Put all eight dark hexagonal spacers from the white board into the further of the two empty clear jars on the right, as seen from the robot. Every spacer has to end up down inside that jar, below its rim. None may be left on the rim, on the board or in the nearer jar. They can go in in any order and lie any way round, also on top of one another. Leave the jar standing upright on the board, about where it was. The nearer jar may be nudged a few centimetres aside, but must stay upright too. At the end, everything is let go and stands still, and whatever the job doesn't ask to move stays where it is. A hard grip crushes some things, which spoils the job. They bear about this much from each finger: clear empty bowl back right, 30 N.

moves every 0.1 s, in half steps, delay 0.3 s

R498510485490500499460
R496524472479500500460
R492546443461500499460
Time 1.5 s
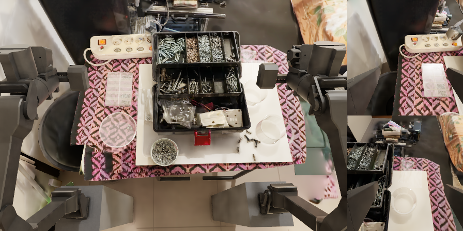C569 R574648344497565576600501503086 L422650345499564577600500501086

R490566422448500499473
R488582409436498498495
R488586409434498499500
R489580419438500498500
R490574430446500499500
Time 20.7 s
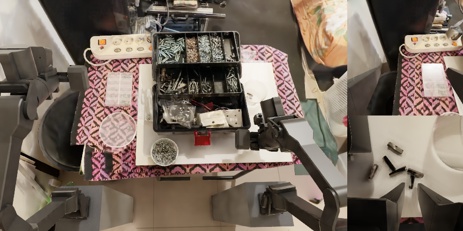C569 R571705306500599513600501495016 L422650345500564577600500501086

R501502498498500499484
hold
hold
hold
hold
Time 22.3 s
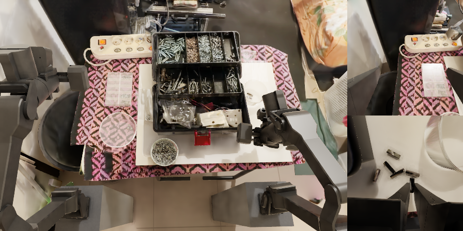C569 R572698309501600510598501481004 L422650345500564577600500501086

R511470597488590511497
R506492612493586510497
R503508624496584507497
R496534611498562499497
R493550594500540494497
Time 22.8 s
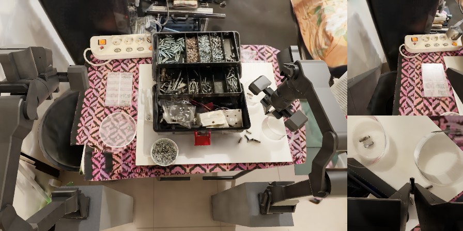C569 R577685331497600500558502419004 L422650345500564577600500501086

R492560560500518492497
R497560539500508492497
R497546516
R498532506
R500514500500500500514
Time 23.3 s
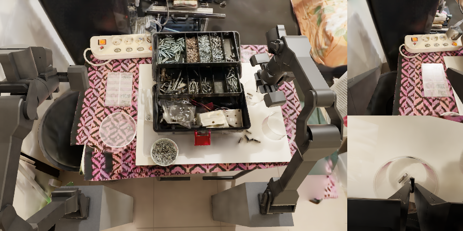C569 R576696353499600500521500402004 L422650345500564577600500501086

R500508500500500500510
R500502500500500500509
hold
hold
hold
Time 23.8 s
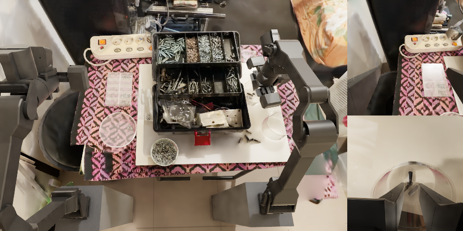C569 R576702355501600500521499402015 L422650345500564577600500501086

hold
R501478496
R500456492
R501424461502490501500
R500406429502480501500
R492418393504458493511
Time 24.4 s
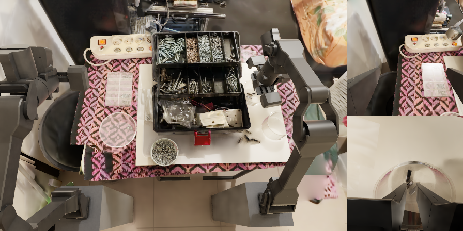C569 R576699355501600500521500402012 L422650345500564577600500501086

R483438376506440485511
R473468373513422479500
R468484376519414477500
R462512391524408476500
R459526406530408478500
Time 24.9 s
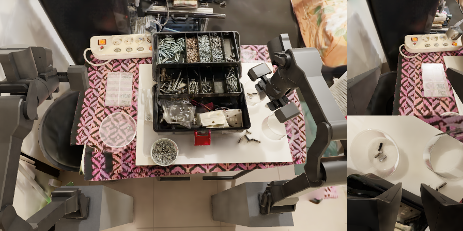C569 R573680332506600505552501414024 L422650345500564577600500501086

R458546431532416483500
R459558448531422488500
R469570478523444492500
R480572498518460497500
R490552512510482501500
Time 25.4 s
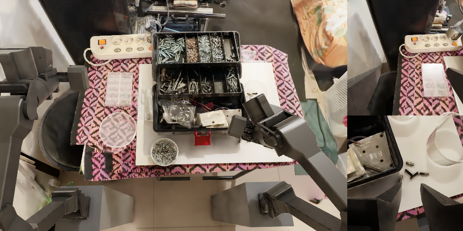C569 R561685307508593535597501475024 L422650345500564577600500501086

R495536511504492499500
R498514508
R499506502
hold
hold
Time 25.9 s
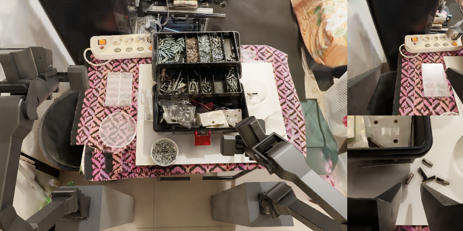C569 R558698306500589546600500500024 L422650345500564577600500501086

hold
R501510504500506500500
R502518509500512500500
R500526513500512500500
R500530515498508499500
R500526515
R501522511
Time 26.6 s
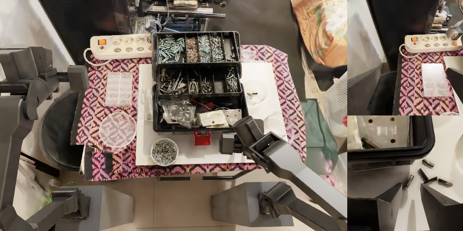C569 R558701307502589546600500495024 L422650345500564577600500501086

R500514508
R499512504
R500506500500500500477
R500502500500502500477
R500500500500500500492
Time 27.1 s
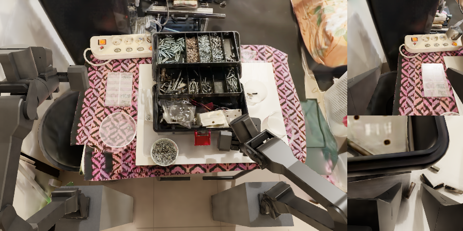C569 R558706310504589545600500492024 L422650345500564577600500501086

hold
hold
hold
hold
hold
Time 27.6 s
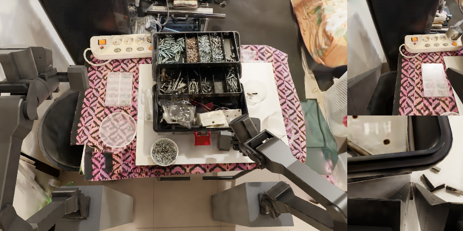C569 R558707310504589545600500492004 L422650345500564577600500501086

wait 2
R500478494
R502458488
R509416478496484501497
R517386472494470500497
R529388502490440499497
R539408539488416497497
R538452591491406495497
R529490621493412496497
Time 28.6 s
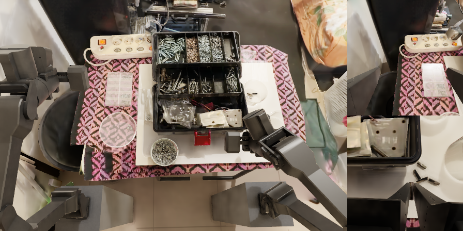C569 R561689307497591542600500506004 L422650345500564577600500501086

R524524637495426496497
R516536636499434498497
R511554618499448498497
R508560607501458498497
R504564576500472500497
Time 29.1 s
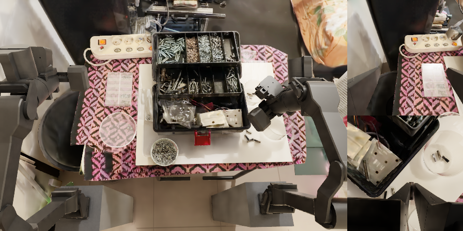C569 R569683332474593524571501571004 L422650345500564577600500501086

R503562553500480500497
R503548526500490500497
R501534511
R499518502500498500516
R500510500498498499516
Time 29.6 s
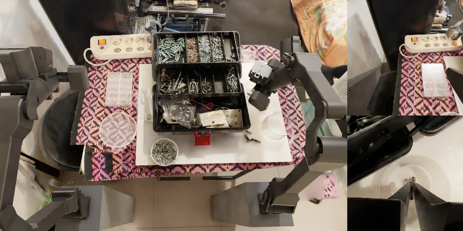C569 R570698352468594516548502588004 L422650345500564577600500501086

R500502500500500500514
hold
hold
hold
hold
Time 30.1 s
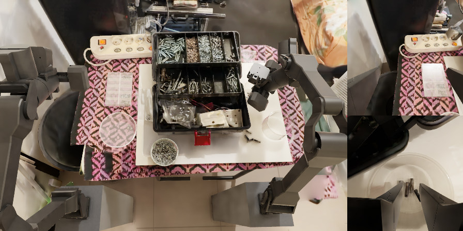C569 R571701353468593515547502588019 L422650345500564577600500501086

hold
R501482496
R503464490500502500500
R511444457501516502500
R518434424503526505500
R520450391505538510500
R516470375507546511500
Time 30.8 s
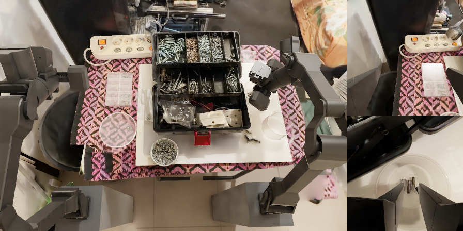C569 R571697351468593516548501587018 L422650345500564577600500501086

R504494368509554513500
R493506371513558512500
R476526391514560510500
R464536412514558508500
R461544449511544505500
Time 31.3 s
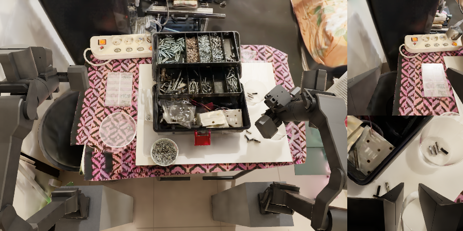C569 R574687322471589534577501563018 L422650345500564577600500501086

R465548477509532505500
R477538499506516502500
R488528507502506501500
R496512507
R499504502
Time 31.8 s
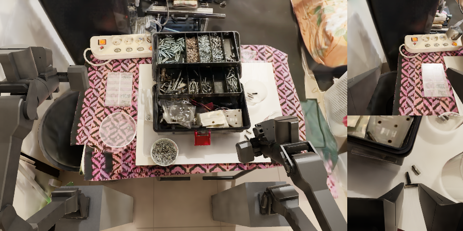C569 R566697307484584551596501529018 L422650345500564577600500501086

hold
hold
hold
hold
R498510506
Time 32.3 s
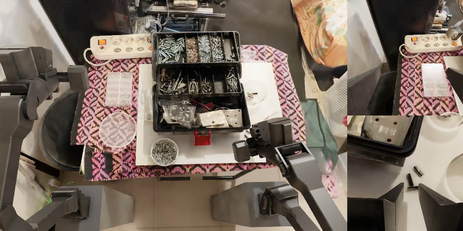C569 R565699308484584552596501528018 L422650345500564577600500501086

R497518512
R495524515
R495528517
R495524515
R497520512
R498514508
R498512506
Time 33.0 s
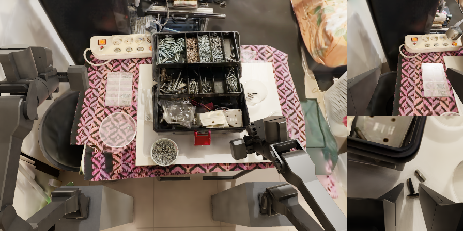C569 R564704311484584552596501528018 L422650345500564577600500501086

R499506502500502500482
R500502500500502500482
R500500500500500500495
hold
hold
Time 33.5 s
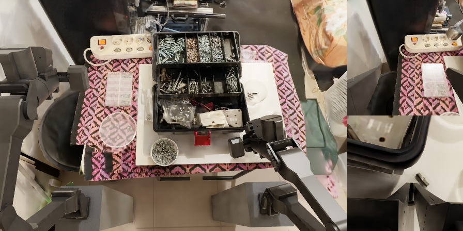C569 R563707312484584552596501528005 L422650345500564577600500501086

hold
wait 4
R506482493498498499497
R512464487496494499497
R537434494487472494497
R558412501478450489497
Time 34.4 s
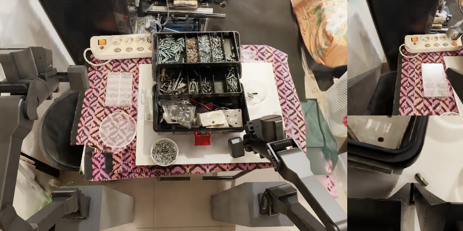C569 R564706312485584552596501527003 L422650345500564577600500501086

R552418551479428485497
R532438597482418484497
R510472628489422488497
R495492636494430492497
R488522624497444497497
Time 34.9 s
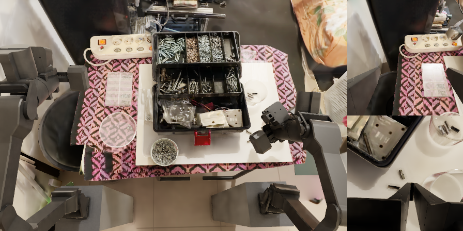C569 R573689317475591532579500562003 L422650345500564577600500501086

R486536611501452498497
R491548579500468500497
R494552557500480500497
R496544528500492500497
R498532514
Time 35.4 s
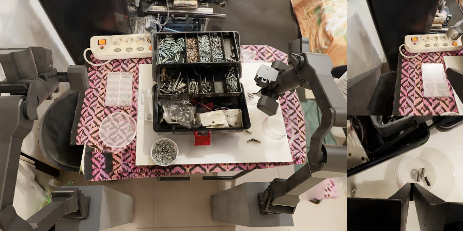C569 R572693347467594512537501593003 L422650345500564577600500501086

R499516504500498500517
R500508500500498500517
R500502500500498500514
hold
hold
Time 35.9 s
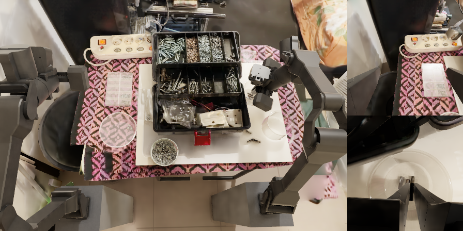C569 R572701352466594510531502595013 L422650345500564577600500501086

hold
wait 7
R501478496
R501460490
R502440452500486500500
R505436412500476500500
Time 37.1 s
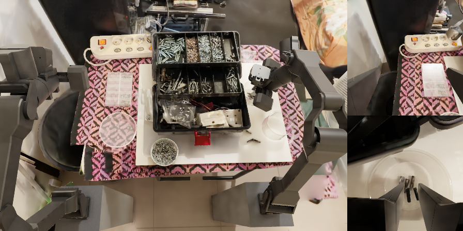C569 R572701352466594509531502595018 L422650345500564577600500501086

R504462380502468501500
R501492363500464500500
R495518369499464502500
R491528385499468502500
R487536411499476502500
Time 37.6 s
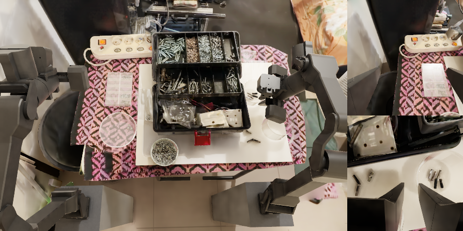C569 R573689334464593504514502599018 L422650345500564577600500501086

R484536435502482501500
R486530462502490501500
R489526482
R495514494
R499506498
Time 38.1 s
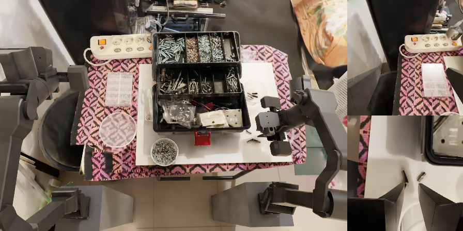C569 R570696310463593495492502600018 L422650345500564577600500501086

hold
hold
hold
hold
R497510497500494500500
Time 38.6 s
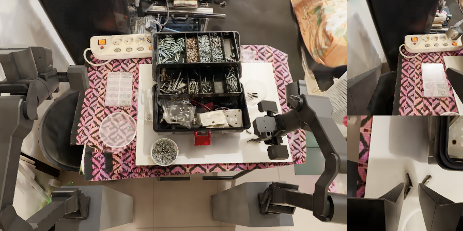C569 R569698309463593496491501600018 L422650345500564577600500501086

R495520496498490499500
R490528497498490499500
R490532497500494500500
R490528497
R492524500
R494516500
R496512499
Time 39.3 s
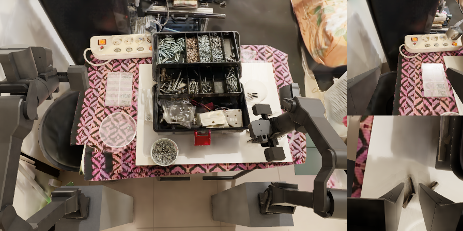C569 R568704308463593493485502599018 L422650345500564577600500501086

R498504499500500500482
R500502500500500500482
R500502500500500500495
hold
hold
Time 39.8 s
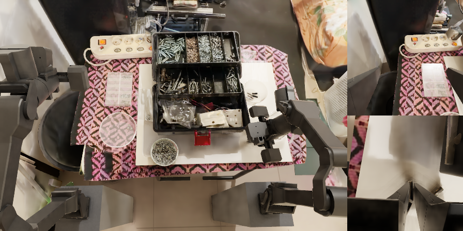C569 R567707308464593493484501599005 L422650345500564577600500501086

hold
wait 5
R504480501
R510460503
R523424519502498494497
R536400534502496488497
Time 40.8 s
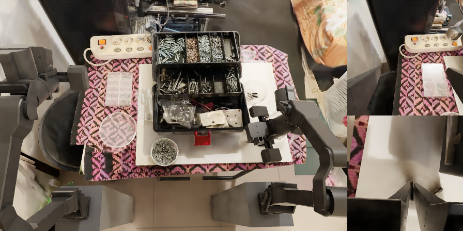C569 R567706308463593493485501599004 L422650345500564577600500501086

R536412575503494484497
R531436607503494482497
R516474630505496483497
R506502635506496485497
R496528618503498490497
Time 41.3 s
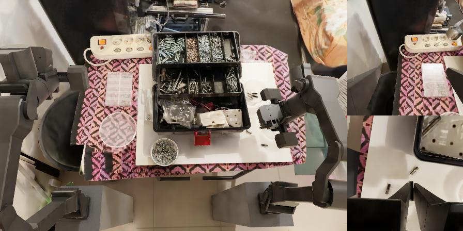C569 R573688318471596493482502598004 L422650345500564577600500501086

R494540605502498494497
R493548573
R495548553501500498497
R498538529
R498528514
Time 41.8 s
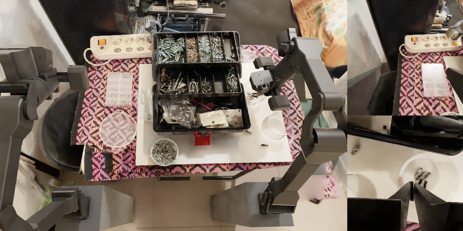C569 R573693347481598494479502598004 L422650345500564577600500501086

R499514504500500500516
R500506500500500500516
R501500502501500498514
hold
hold
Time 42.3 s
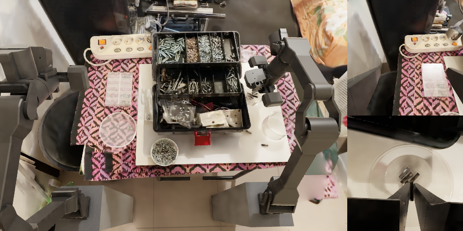C569 R573701352481598494479502598013 L422650345500564577600500501086

hold
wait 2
R499482496
R499464489501502498500
R501444454504504487500
R504434424507506477500
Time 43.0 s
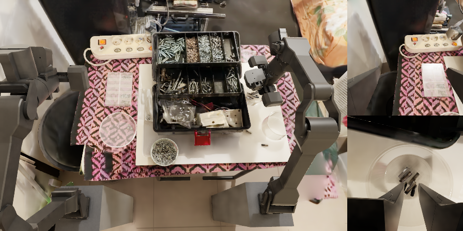C569 R573701352482598495479502598018 L422650345500564577600500501086

R507446393505508468500
R510460376505510464500
R516482369506510460500
R522496369506510458500
R524520386503510463500
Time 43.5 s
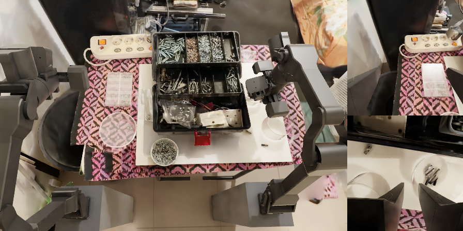C569 R572688336498600499483501599018 L422650345500564577600500501086

R524534405503510468500
R521548437502508478500
R513554462502504486500
R509544484500502494500
R502530492
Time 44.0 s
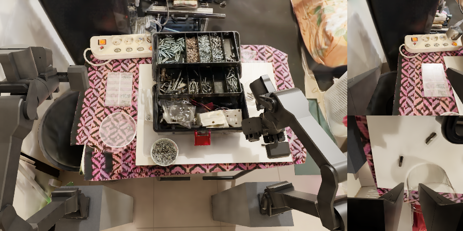C569 R576691307530595501492502600018 L422650345500564577600500501086

R501514498
R500506500
hold
hold
hold
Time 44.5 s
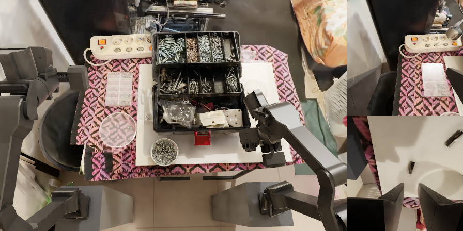C569 R577699304534594500493502600018 L422650345500564577600500501086

hold
R502510501
R502520501
R502530499
R500534500
R500530500
R500524500
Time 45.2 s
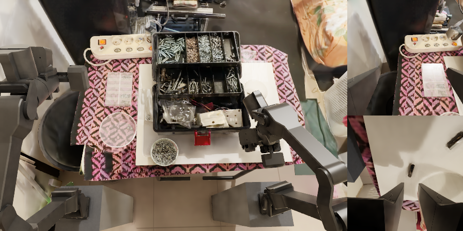C569 R577701304534594501493502600018 L422650345500564577600500501086

R501518498
R501512498
R500506500501500498482
R500502500501500498482
R501502498500500500495
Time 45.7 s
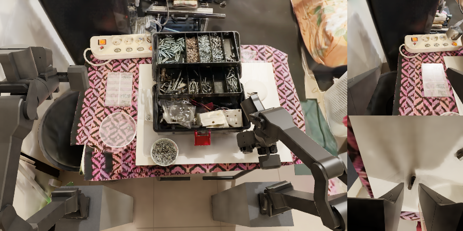C569 R577707304534594501493502600018 L422650345500564577600500501086

hold
hold
hold
hold
hold
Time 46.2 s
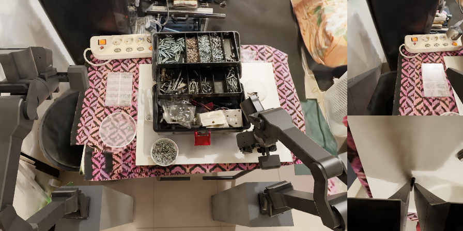C569 R578708304535594501493501600004 L422650345500564577600500501086

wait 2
R500478500
R498456501499500502497
R485418523499498516497
R477394541500496529497
R471406583499492546497
R470434614496488555497
R473476638495488559497
R477504639494486557497
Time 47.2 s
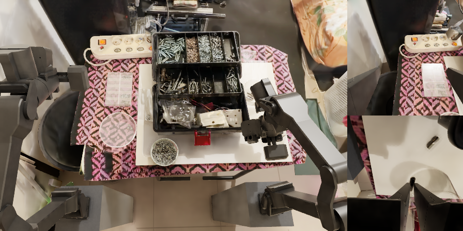C569 R575691310521598500492502600004 L422650345500564577600500501086

R481534621493488546497
R480546609495490538497
R482556574494494525497
R487558550497496518497
R493546525500498508497
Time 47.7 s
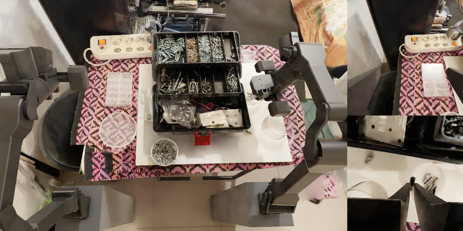C569 R571690342476597494482501598004 L422650345500564577600500501086

R498534512
R499516504502498501514
R500506500500498500510
R502500501500500500509
hold
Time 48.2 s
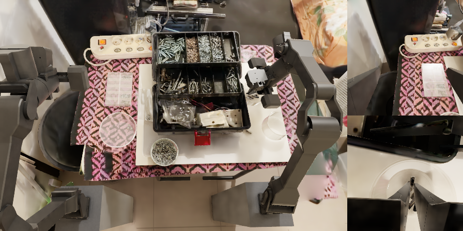C569 R569702351465593491480502598004 L422650345500564577600500501086

hold
hold
hold
hold
R501482498
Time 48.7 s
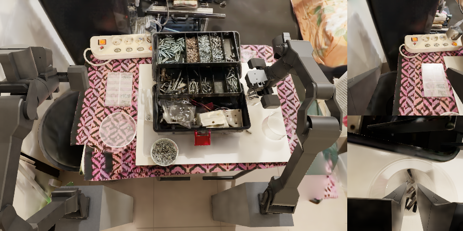C569 R569702351465593492480501598012 L422650345500564577600500501086

R501464496
R510440467501506498500
R516426440501512496500
R517454407501518496512
R511490384499522496512
R502520388499522496505
R494528402501520496500
